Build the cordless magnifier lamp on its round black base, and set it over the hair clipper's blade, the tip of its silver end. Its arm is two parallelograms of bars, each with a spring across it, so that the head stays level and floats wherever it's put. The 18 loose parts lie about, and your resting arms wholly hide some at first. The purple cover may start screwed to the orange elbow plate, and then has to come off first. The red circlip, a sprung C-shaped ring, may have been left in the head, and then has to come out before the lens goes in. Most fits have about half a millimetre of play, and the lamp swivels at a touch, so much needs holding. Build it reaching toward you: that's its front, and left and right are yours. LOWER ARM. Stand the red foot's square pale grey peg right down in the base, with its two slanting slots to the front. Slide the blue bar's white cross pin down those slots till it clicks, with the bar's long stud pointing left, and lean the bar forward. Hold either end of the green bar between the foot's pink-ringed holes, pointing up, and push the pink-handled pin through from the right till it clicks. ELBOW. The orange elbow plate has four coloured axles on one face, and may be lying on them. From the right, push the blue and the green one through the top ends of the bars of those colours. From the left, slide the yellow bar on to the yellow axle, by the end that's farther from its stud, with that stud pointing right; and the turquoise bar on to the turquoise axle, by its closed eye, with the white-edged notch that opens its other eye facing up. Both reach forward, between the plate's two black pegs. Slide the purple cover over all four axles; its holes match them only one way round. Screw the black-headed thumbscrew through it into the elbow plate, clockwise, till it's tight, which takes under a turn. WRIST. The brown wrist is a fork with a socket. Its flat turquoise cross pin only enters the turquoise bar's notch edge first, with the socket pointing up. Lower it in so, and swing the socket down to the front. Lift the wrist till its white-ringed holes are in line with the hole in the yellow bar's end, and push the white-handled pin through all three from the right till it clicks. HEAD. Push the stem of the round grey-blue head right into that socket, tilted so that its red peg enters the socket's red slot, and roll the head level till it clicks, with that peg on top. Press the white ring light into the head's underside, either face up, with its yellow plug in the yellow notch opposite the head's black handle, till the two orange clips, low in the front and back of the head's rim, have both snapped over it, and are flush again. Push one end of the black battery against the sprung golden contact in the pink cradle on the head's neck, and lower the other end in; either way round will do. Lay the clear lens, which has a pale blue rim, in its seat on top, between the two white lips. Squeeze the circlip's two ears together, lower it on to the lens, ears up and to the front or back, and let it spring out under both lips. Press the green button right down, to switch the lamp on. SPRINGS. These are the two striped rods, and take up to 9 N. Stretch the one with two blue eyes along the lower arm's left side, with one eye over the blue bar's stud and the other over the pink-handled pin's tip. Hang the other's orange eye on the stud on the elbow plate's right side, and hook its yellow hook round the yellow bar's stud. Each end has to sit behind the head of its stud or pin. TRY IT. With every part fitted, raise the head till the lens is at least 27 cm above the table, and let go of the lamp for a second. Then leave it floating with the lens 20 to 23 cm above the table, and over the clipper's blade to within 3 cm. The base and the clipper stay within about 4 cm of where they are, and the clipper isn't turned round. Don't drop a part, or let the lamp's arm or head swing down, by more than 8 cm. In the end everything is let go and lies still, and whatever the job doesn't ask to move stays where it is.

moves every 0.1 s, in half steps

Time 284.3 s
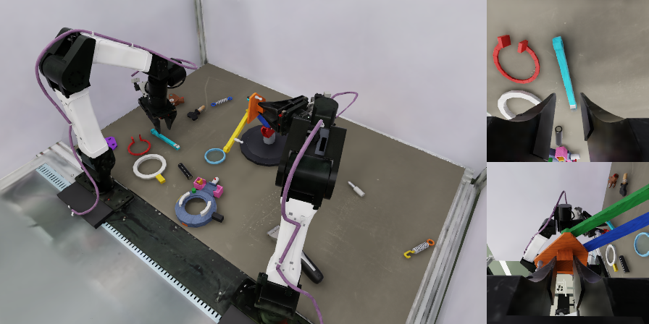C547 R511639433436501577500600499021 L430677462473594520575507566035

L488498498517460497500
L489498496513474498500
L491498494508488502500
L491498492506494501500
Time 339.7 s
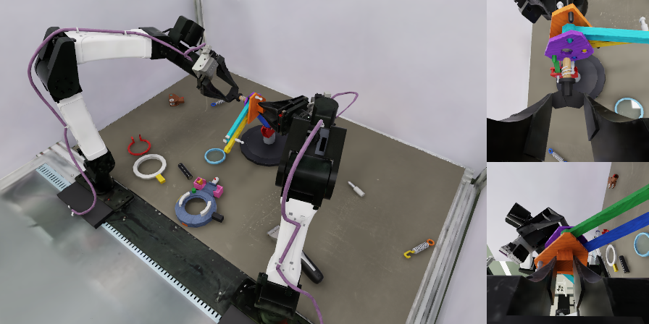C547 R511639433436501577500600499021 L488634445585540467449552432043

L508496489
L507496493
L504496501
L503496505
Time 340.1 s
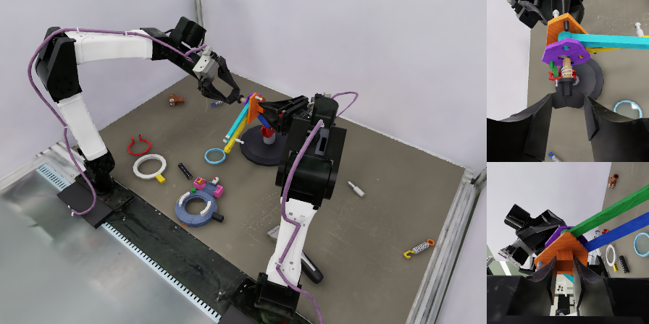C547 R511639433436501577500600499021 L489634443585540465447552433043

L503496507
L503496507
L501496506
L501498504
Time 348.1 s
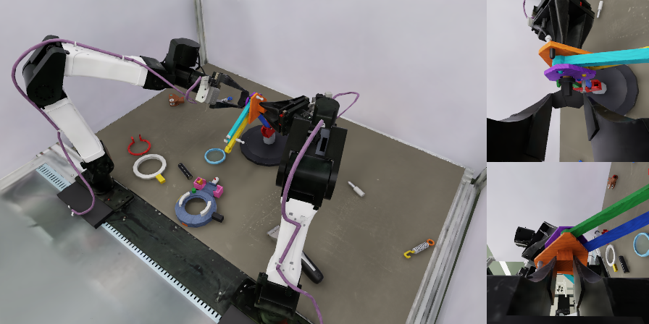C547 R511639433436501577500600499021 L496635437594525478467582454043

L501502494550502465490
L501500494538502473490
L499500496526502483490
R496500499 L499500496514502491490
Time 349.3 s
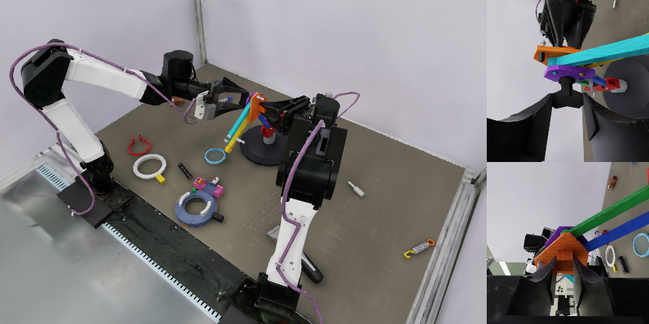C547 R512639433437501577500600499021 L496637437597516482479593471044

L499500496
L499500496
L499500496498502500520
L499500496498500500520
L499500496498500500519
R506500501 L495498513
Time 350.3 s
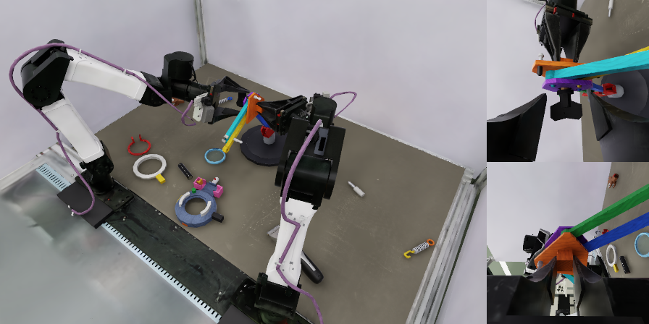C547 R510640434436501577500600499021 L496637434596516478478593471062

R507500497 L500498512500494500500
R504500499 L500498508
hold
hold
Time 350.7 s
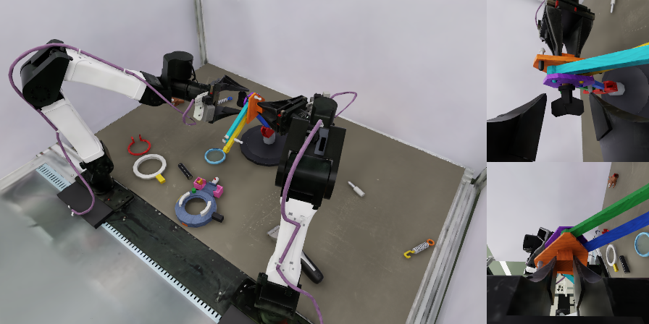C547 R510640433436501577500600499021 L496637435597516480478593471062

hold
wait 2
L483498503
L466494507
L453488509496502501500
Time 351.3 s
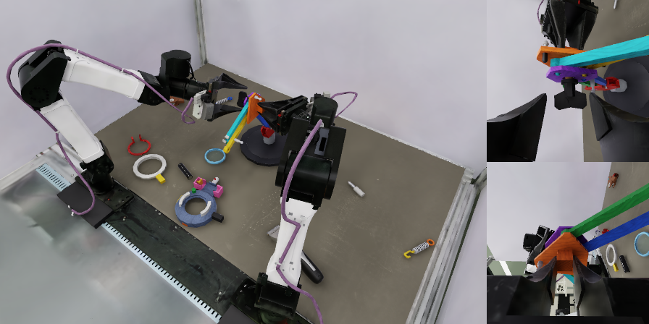C547 R510640433436501576500600499021 L494635438597515483480594471062

L446488503489506506500
L460494496475512511470
L472496496466512516470
L486498491455516519478
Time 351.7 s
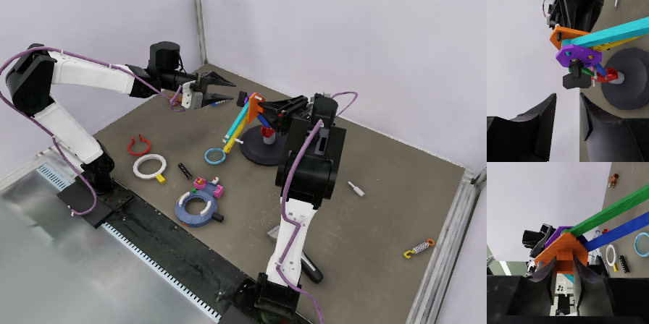C547 R510639433436501577500600499021 L487632441597515482479591464033

L494492489451516521500
L498496487445518521500
L498510487440518526500
L498520487435518528500
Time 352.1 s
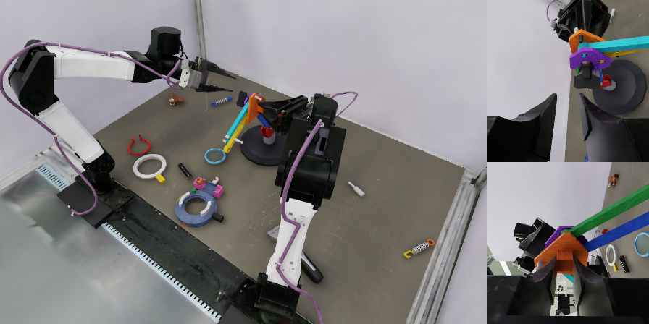C547 R510639433436501577500600499021 L487626443596516475473580447033

L497520485435518528500
L495518485436518526500
L495516483436518526500
L495516485436518526500
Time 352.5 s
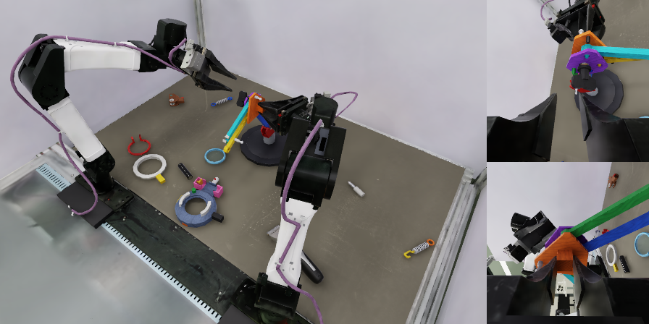C547 R510639433436501577500600499021 L487626445593517468464562430033

L495516485434518525500
L495518485434518523500
L493518484434518523500
L493518482434518523500
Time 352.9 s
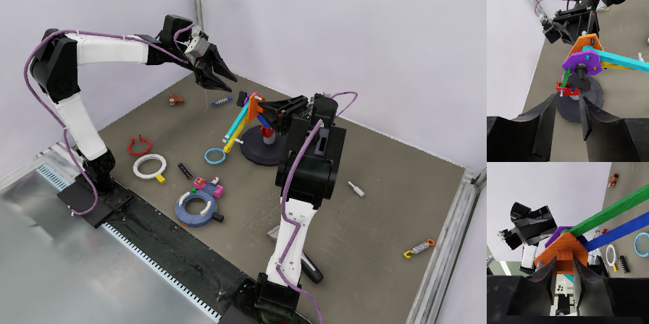C547 R510639433436501577500600499021 L488627447590516460457538418033

L493516484434520521500
L493516484434518521500
L493518486434518521500
L495518487434518521500
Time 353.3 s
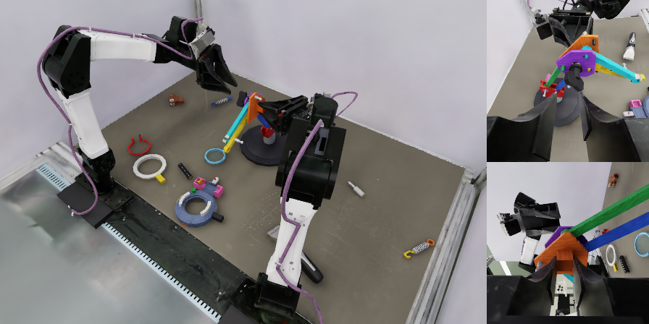C547 R510639433436501577500600499021 L488629449587512453452510413033

L496514491437518518500
L497514493440518516500
L499514496442518515500
L495510493455516509500
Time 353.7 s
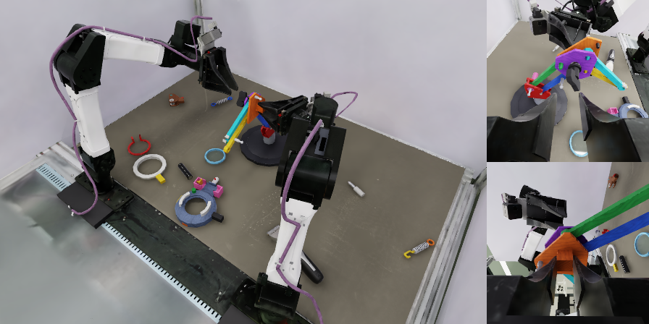C547 R510639433436501577500600499021 L489632451585505448449481416033

L499514485466514507500
L500514480474514507500
L506512479480512506500
L508520481480512506500
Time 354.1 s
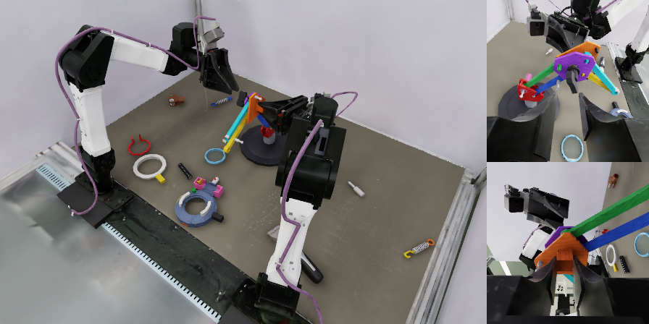C547 R510639433436501577500600499021 L489631451584501446448474418033

L509526477480510508500
L509530473480512508500
L507524475484510507500
L504518478489510506500
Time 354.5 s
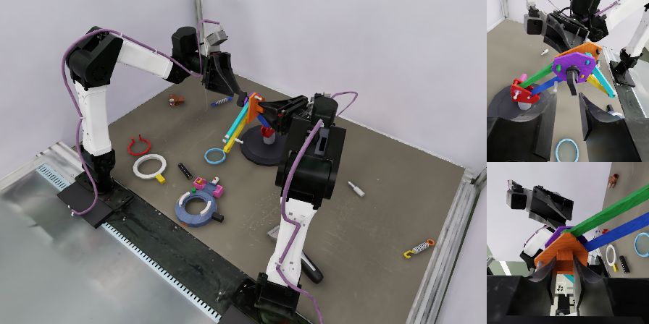C547 R510639433436501577500600499021 L491633450583499445447468421033

L502516482493508505500
L501520484495508505500
L501524484494508507500
L501524486494508507500
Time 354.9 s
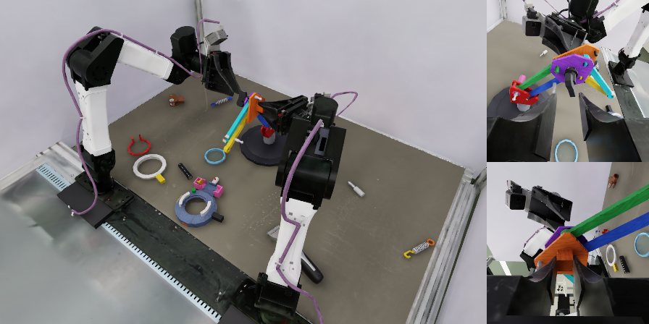C547 R510639433436501577500600499021 L491632450583498444446468422033

L501524486493506507500
L502518492495504505500
L500512498
hold
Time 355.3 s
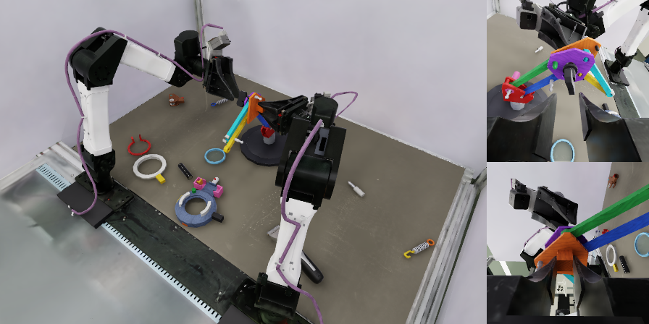C547 R510639433436501577500600499021 L491635448582499442446464424033

hold
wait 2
L505498495495500503500
L511498488491500506500
L515498485486500509500
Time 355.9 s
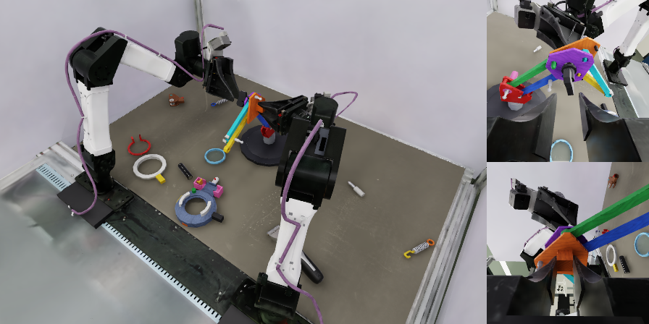C547 R510639433436501577500600499021 L491635447581499441445462425033

L515498489488500508500
L516498493486498507500
L517496497488496508500
L519492496486496507500
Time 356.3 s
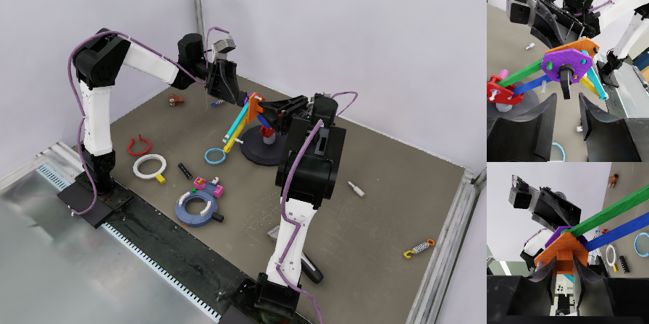C547 R510639433436501577500600499021 L493636445579499439446454430033

L520490494489496506500
L516490499491496504500
L513490505496494501500
L513488509498494500500
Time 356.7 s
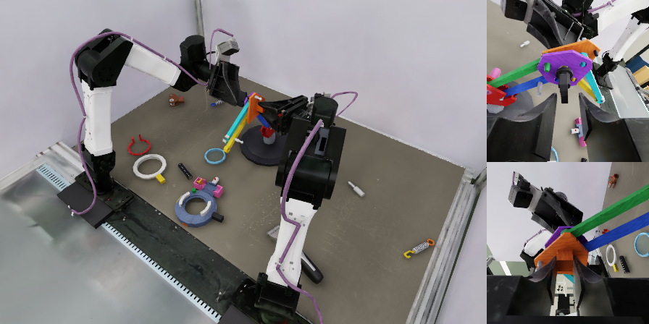C547 R510639433436501577500600499021 L494637443579499439447449432033

L510486510500494498500
L510486510501494496500
L510486510501494496500
L510488510503494496500
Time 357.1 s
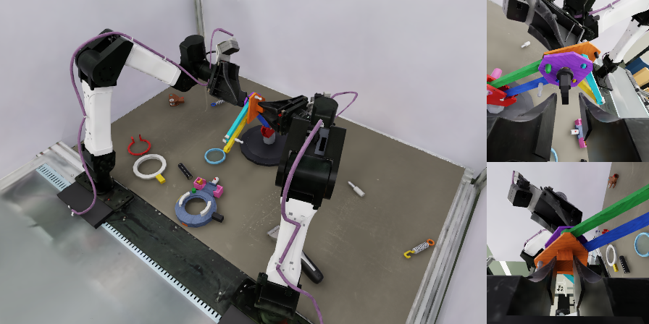C547 R510639433436501577500600499021 L494636444580499440448449432033

L509490508
L505492505
hold
hold
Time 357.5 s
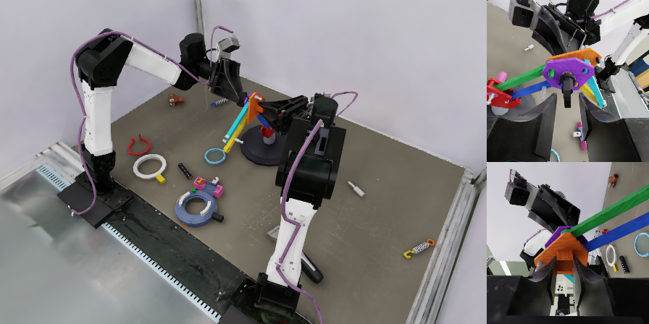C547 R510639433436501577500600499021 L495635445581498441448450431033

hold
hold
hold
hold
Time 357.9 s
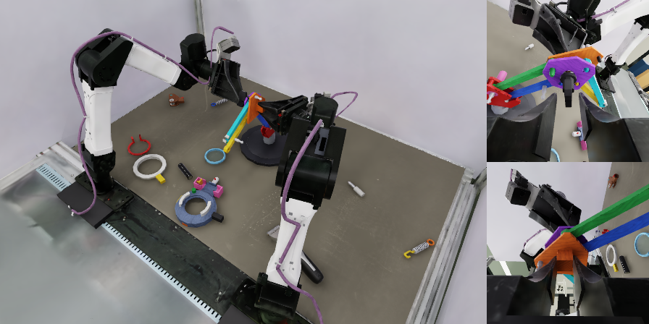C547 R510639433436501577500600499021 L495636445581499441449450431033

L498498498
L498496498
L498496498
L498496498
L498496498
L498496498
L498496498
L498496498
L498496498
L498496498500500500468
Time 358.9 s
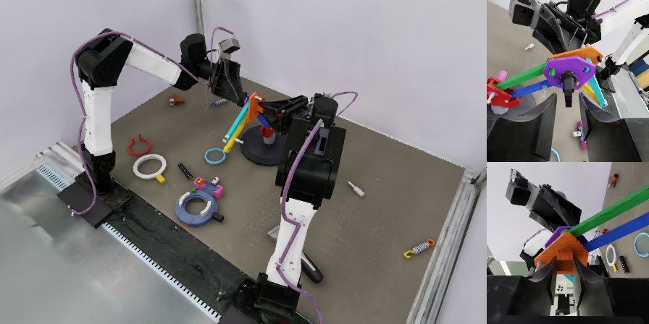C547 R510639433436501577500600499021 L495636445581499441449450430027

L498498498500500500468
L498498498500500500479
L498500500500500500493
L498500500500500500493
L498500500500500500493
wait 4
L500500498
L503500496
L503500496
L503500496
L503500496
L503500496
L503500496
hold
hold
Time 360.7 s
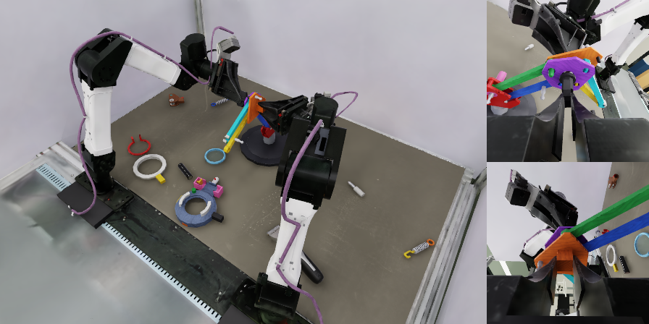C547 R511639433436501577500600499021 L495635445581499441449450430009

hold
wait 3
L498500500531502476493
L498502500565500452493
L500502500592500429493
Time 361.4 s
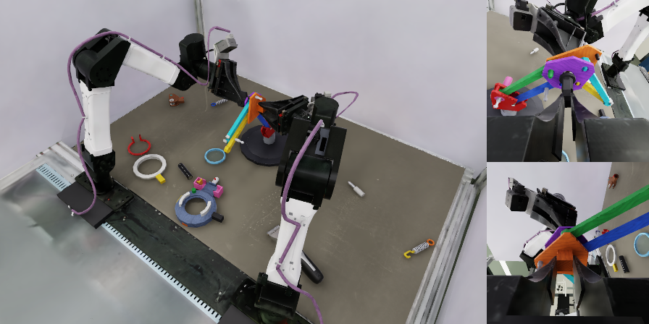C547 R511639433436501577500600499021 L495635444581498442445466424009

L502502500608500418493
L502502502616502413493
L499502504620504410493
L499502504623504409493
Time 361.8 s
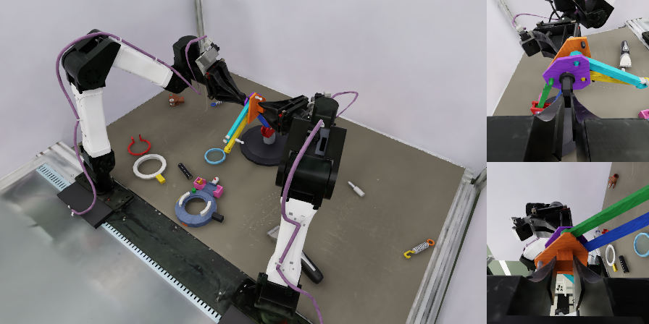C547 R511639433436501576501600499021 L494636442581498442445530422009

L499502504623504409493
L499502506623504407493
L499502506623504407493
L499502506623504407493
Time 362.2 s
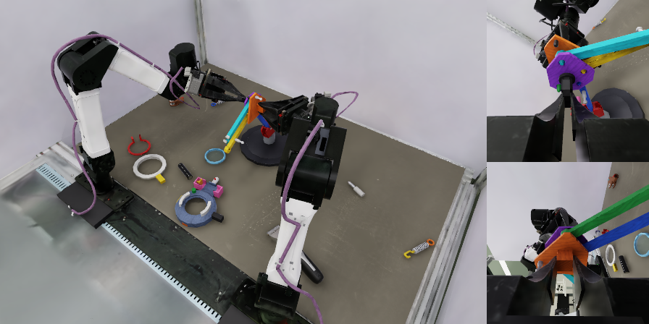C547 R511639433436501576501600499021 L494637441580498440470585456009

L497502505623502409493
L497502505592502431493
L499502506560504455493
L499504506534504474493
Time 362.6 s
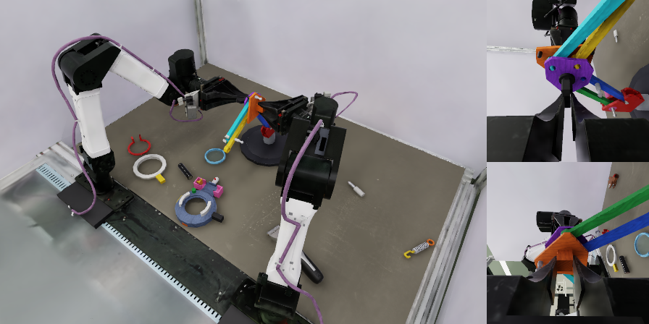C547 R510639433436501577500600499021 L494638441580499439497600494009

L499504506520504484493
L499504506512504490493
L499504506508504491493
L499504506506504493493
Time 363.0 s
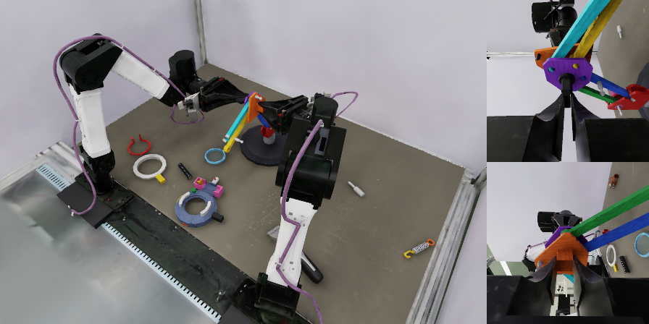C547 R511639434436501577500600499021 L494638441579499439502600501009

L497504505
L497502504
L497502504
L498502502495500505493
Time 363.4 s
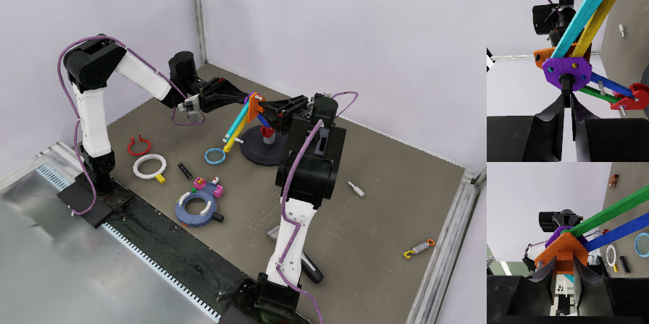C547 R511639434436501577500600499021 L494639442578498438505600503009

L498502500495500505493
hold
L500502498505502497493
L500502500514500491493
L500502500524500482493
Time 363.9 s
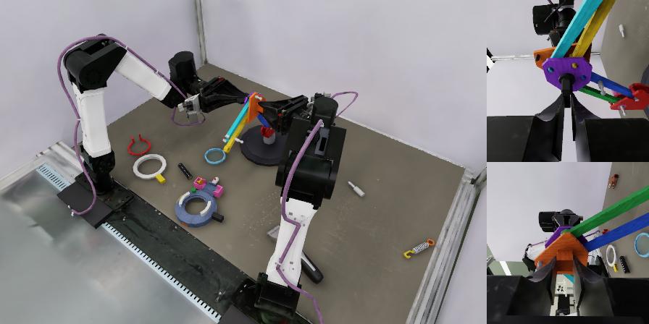C547 R511639433436501577500600499021 L494639442578498438505600504009

L500502500531500478493
L500502500536500475493
L500502500539500471493
L500502500539500471493
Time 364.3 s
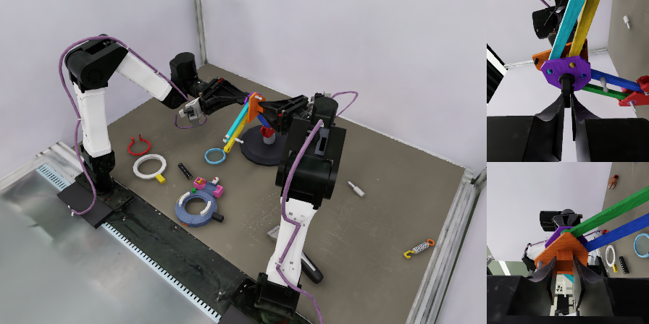C547 R511639434436501577501600500021 L495639442578499437515598517009

L498502500539500469493
L498502498541500470493
L498500498543500468493
R498500498497500505490 L498500498536500473493
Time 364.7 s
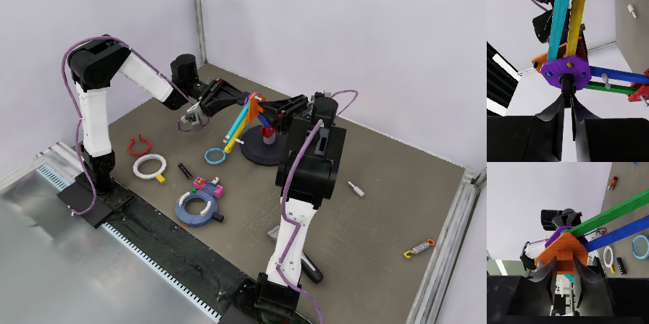C547 R511639434436501577503600502021 L495640442578500437524593529009

R498500498495500505490 L498500500527500479493
R498500498494500507490 L500500500522500484493
R500500498494500507490 L500500500517500485493
R500500498495500505490 L500500500517500487493
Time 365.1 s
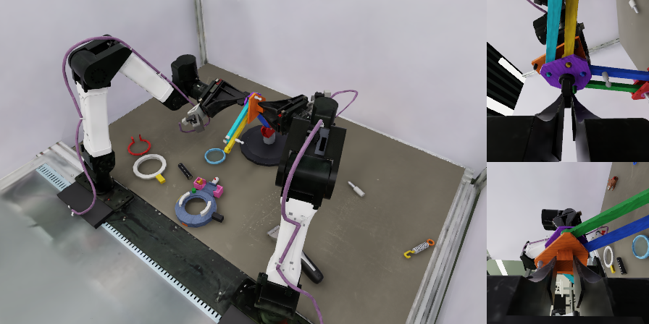C547 R511639434436501577503600501021 L495640442578500437527591532009

R500500498495500505490 L500500500517500487493
R498500498497500505490 L500500500515500489493
R498500498497500505490 L500500500512500490493
L500500500509500494493
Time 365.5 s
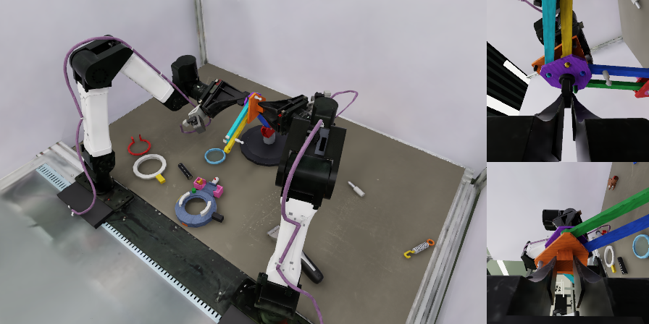C547 R511639434436501577502600501021 L495640442578500437530589536009

L500500500507500495492
L500500500505498497492
L500500500505498497492
hold
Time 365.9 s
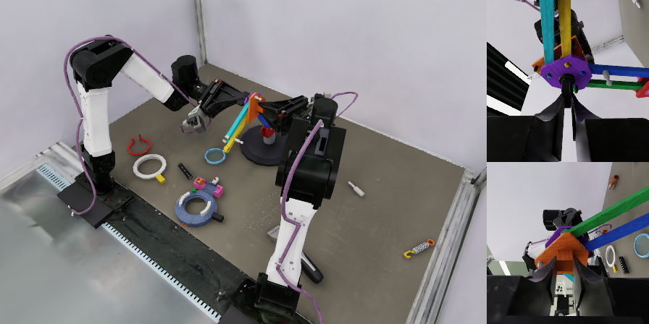C547 R510639433436500577500600500021 L495640442577500437530588536009

hold
R500500500498498502490 L500500500505498497492
R500500500495498505490
R500498500494498507490
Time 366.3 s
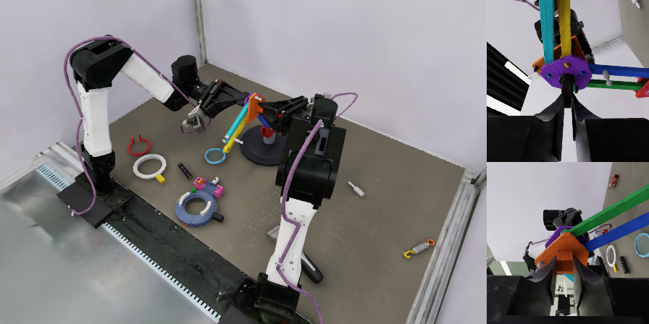C547 R510640433436500577499600499021 L495640442577500437530588536009

R498498500492498509490 L500500502505498497492
R498498500494498507490 L500498502505498497492
R498498500495498505490 L500498502505498495492
L500498500505498497492
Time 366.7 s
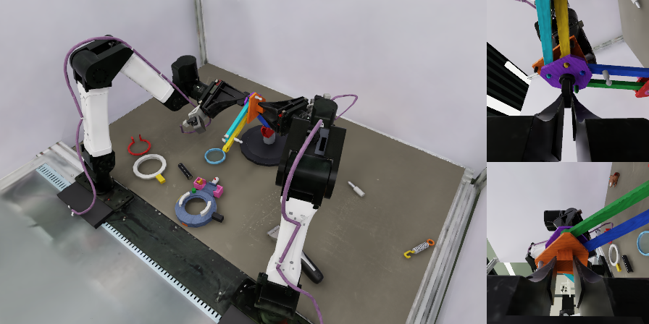C547 R510640433436501577497600497021 L495640442577500437530588536009

L500498500505498497492
hold
R500498500503500496490
R500500500508500489490
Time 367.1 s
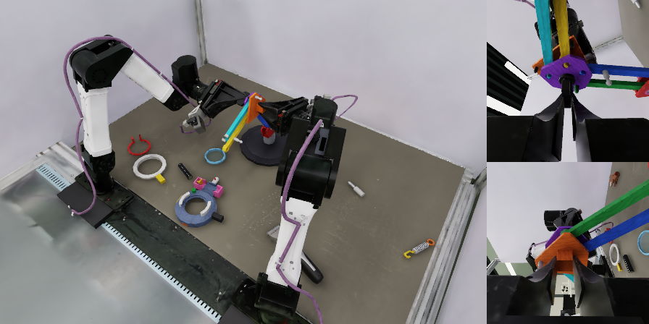C547 R510640433436501577496600496021 L495640442578500437530588537009

R500500500508500489490
R500500500508500491490
R500500500508500491490
R500500500508500491490
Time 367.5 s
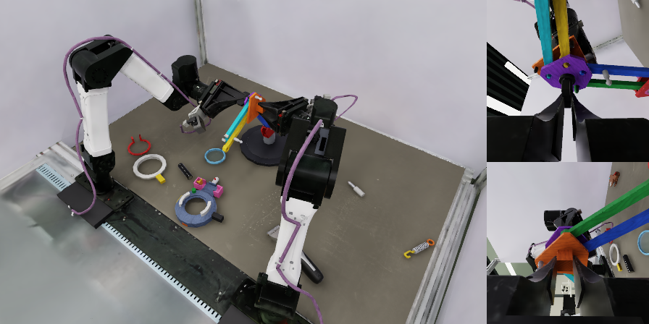C547 R510640433436501577496600496021 L495640442578500437530588537009

R500500500508500491490 L498498500503500496540
R500500500508500491490 L498498500503500496540
R500500500508500489490 L500498500503500496540
R500500500511500488490 L500500500498500502521
